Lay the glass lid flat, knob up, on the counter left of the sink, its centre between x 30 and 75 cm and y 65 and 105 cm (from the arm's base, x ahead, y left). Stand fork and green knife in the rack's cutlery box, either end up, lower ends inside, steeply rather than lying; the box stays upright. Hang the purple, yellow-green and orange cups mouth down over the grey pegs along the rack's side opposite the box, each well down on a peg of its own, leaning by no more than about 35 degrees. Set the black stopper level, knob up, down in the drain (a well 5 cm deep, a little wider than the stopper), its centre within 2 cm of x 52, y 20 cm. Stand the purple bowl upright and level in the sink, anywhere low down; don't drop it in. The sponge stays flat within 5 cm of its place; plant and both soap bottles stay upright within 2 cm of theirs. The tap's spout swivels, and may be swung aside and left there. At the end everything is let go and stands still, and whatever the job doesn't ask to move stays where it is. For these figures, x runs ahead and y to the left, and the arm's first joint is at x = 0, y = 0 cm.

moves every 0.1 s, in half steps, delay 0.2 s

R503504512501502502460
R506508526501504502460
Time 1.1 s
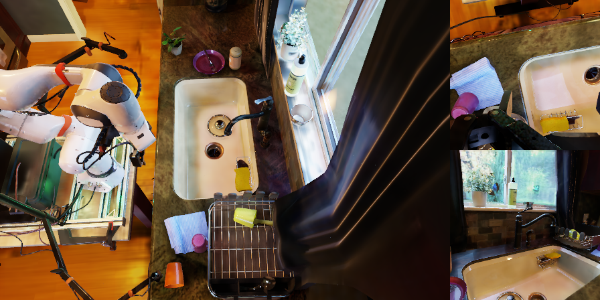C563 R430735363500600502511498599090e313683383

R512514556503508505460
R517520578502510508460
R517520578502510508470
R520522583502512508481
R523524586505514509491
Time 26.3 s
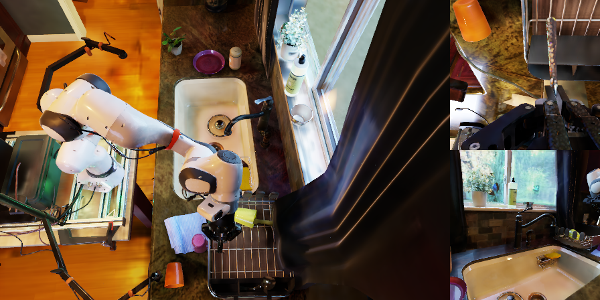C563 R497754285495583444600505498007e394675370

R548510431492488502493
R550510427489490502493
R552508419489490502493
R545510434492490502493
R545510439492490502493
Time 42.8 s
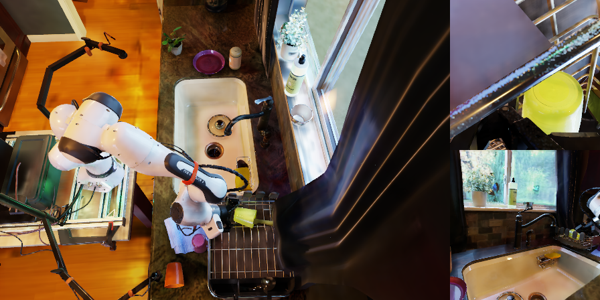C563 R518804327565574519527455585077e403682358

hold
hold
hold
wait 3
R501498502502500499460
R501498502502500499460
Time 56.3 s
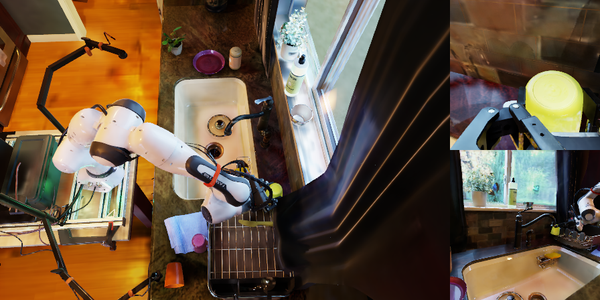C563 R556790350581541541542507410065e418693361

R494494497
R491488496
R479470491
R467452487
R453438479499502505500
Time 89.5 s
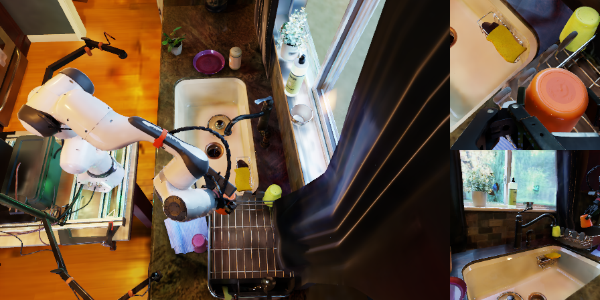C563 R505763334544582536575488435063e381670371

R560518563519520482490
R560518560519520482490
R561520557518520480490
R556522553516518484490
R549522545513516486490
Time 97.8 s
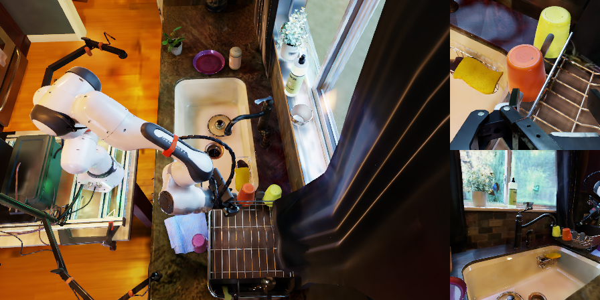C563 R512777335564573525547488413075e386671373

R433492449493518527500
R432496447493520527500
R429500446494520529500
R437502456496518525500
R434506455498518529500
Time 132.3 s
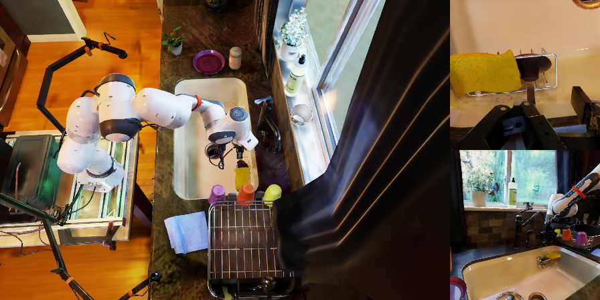C563 R520815405508600504503496600045e416688379

R525534504497490502500
R524530502497490502500
R523530500495490503500
R523530500495490503500
R522526501497492502500
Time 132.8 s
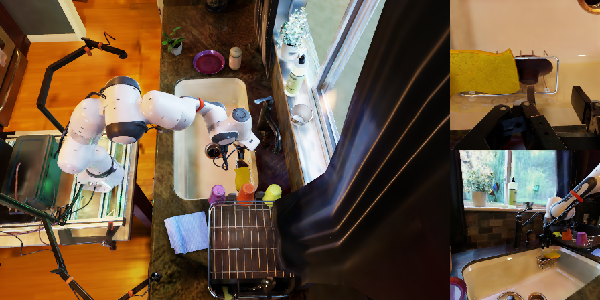C563 R521819406506600503496498600045e420691379

R522522501497494502500
R522516501e517518518
R519514501
R518512503
R516510504
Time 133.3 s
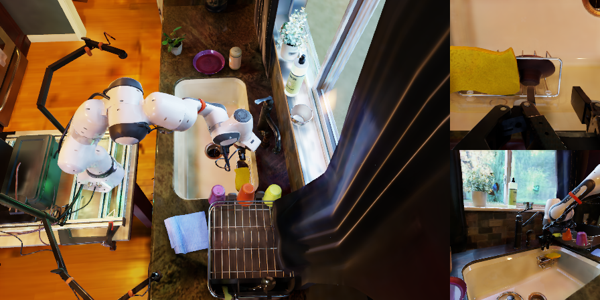C563 R522822406505600501492499600045e421693380

R515510505
R511508503
R506506503
hold
hold
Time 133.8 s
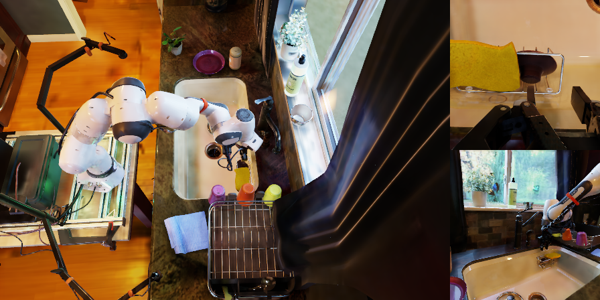C563 R524823406505600500491500600045e423695382

R497498499
R497496499
R497496499
R497496499
R497496499
R497496499
R497496499
R497496499
R497496499
R497496499
R497498499
R496498500
R496500500
R496500500
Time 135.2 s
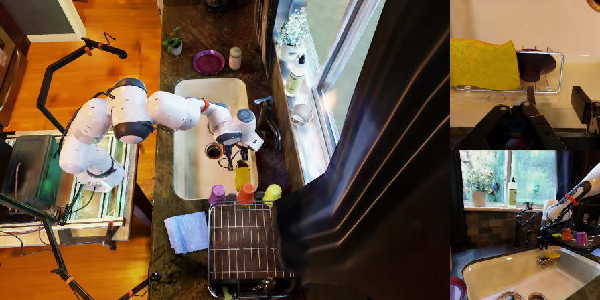C563 R524823406505600501492500600045e423695382

R496500500
R496508500
R497516502
R499536505
R502554508
R508570509
R514584508
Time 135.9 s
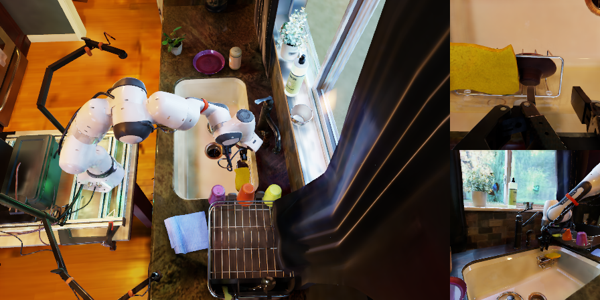C563 R523825406503600500491500600045e424696382

R519586505501502495500
R523584500500502493500
R528562488500502493500
R532542475498502492500
R535526465498500492500
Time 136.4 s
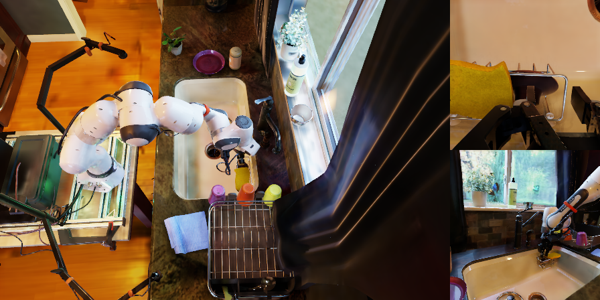C563 R520836407501600501491499600045e427700382

R536516458498500492500
R540518470500498493500
R542522480500498493500
R544532495500498493500
R542540505500498493500
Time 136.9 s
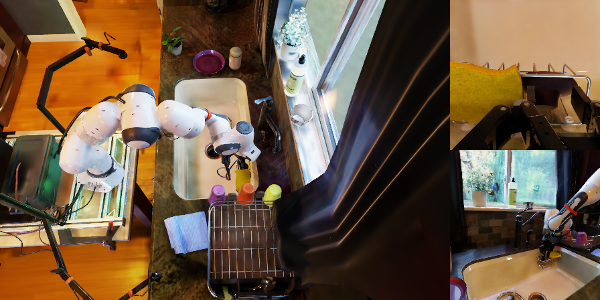C563 R522838401502600500493500600045e429702381

R540542509501498495500
R537542508500498496500
R534540506499498494500
R531538505499498494500
R527536503499498494500
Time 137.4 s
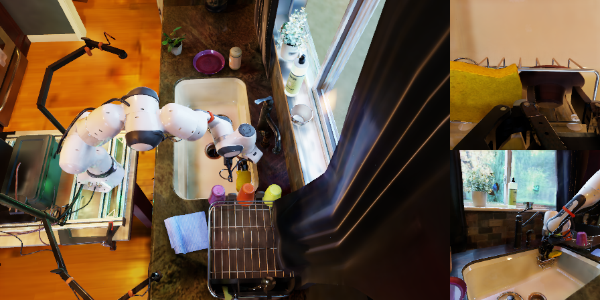C563 R525842401502600501493499600045e431705381

R527534503499498494500
R528532500499498494500
R528528500498498492500
R528524500498498492500
R526520501498498492500
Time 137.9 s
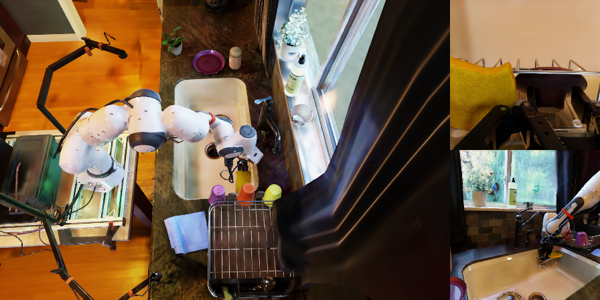C563 R525845401501600501493499600045e432708381

R526518501498498492500
R526518501498498492500
R525518499499498494500
R521518500
R514514501
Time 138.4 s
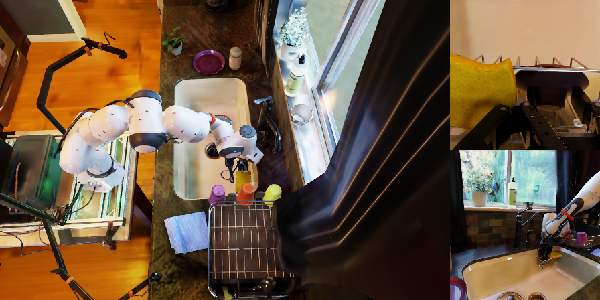C563 R526845401503600501491500600045e433709381

R510508501
R504502500
hold
R498496501
R496496500
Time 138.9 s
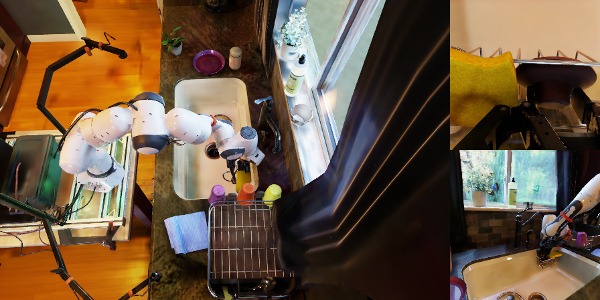C563 R529848401504600501491500600045e434712381

R496496500
R496496500
R496496500
R496496500
R496496500
R496496500
R496496500
R496496500
R495496499
R495496499
R495498499
R493498500
R493500500
R496500500
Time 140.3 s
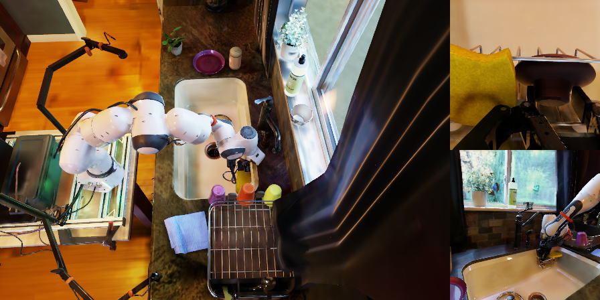C563 R529848402505600501491500600045e434711381

hold
hold
hold
R500500500500502500460
R500500500500502500460
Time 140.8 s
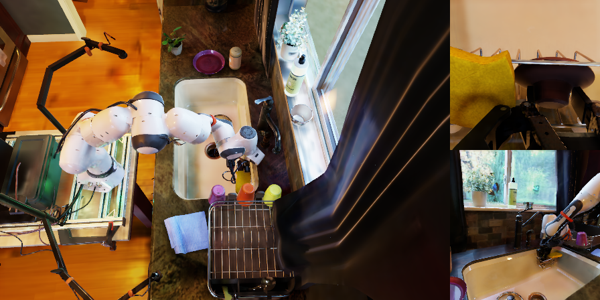C563 R528848402504600500491500600045e434711381

R500500500500500500460
R500500500500500500464
R500500500500500500464
R500500500500500500464
hold
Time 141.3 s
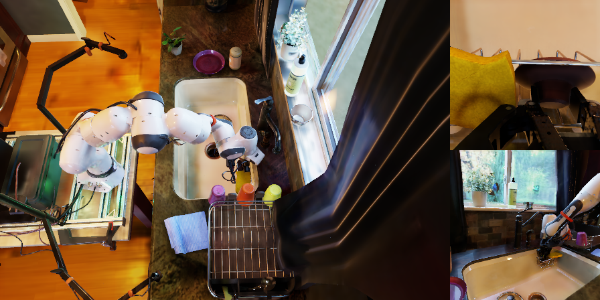C563 R528848402504600500492500600037e434711381

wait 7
R500498500
R503496501499500503490
R504486502500500504490
R505478501500500507490
R505466501501500509490
R505458501500500507490
R504454507501500506490
R504454511
R503460521504496502490
